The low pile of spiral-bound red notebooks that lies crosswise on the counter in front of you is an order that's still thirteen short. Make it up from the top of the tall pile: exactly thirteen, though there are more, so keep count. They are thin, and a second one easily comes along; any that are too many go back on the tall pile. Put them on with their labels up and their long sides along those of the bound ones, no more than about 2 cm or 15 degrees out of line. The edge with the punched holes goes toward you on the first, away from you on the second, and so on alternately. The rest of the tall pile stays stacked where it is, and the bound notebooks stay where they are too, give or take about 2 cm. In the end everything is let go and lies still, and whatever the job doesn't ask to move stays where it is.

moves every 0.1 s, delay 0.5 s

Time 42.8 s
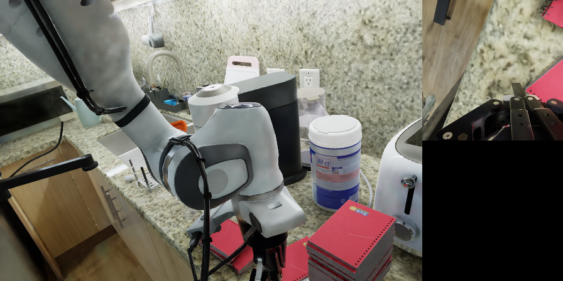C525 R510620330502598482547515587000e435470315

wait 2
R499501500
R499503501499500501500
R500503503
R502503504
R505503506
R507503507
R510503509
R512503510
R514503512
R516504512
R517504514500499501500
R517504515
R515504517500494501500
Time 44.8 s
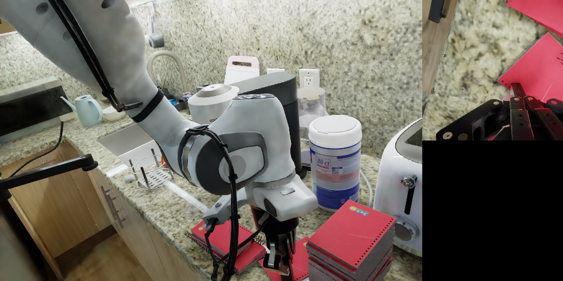C525 R517620337503598482546515587000e438474317

R499503519499480501500
R499503518499482500500
R500503516499487499500
R501503513500489499500
R502503510500492499500
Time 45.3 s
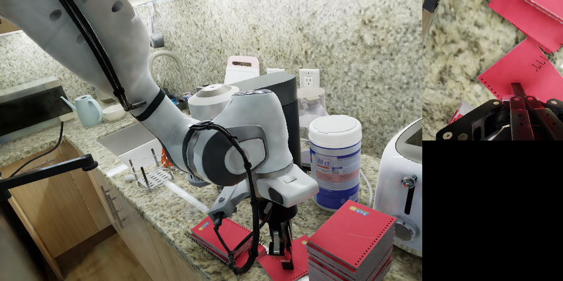C525 R519620343505598483533515593000e438476319

R503503507499494499500
R504498504499495498500
R504493503499496498500
R505488504501494499540
R507482506502493501540
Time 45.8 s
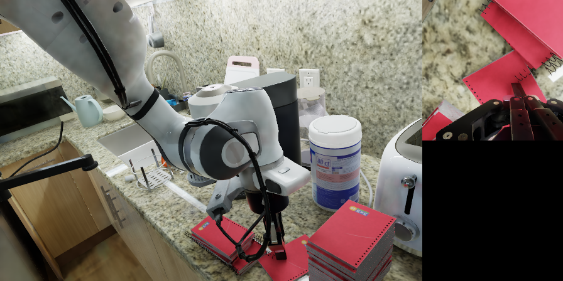C525 R517620349506598483517516597000e438476319

R511481511504490502540
R514481515506489504540
R516486519507488506540
R517492520507489506540
R514496517506491505540
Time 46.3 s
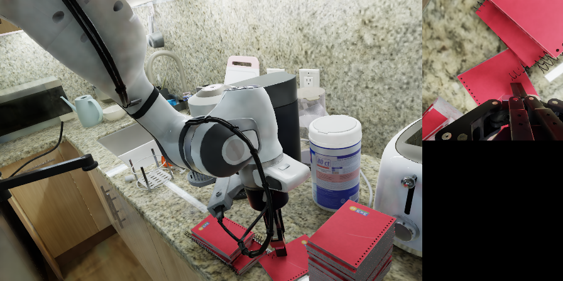C525 R518619352507598484514515598007e438476319

R511502516505491505540
R509507515504492505532
R508510515503492504524
R508511513503493504515
R506510511503494503506
